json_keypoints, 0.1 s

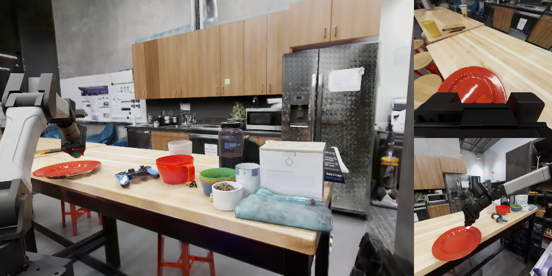R 536 364 87, 69 45 -57, 54 -84 -2, 35. Camera -252 -437 279, 95 28 -15, 28 -96 -4
{"arm": {"points": [453.3, 309.7, 154.9, 520.8, 387.1, 87.0, 550.6, 340.6, 86.1]}}

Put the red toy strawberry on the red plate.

{"arm": {"points": [449.5, 341.2, 136.4, 522.6, 411.5, 68.4, 545.3, 372.9, 67.7]}}
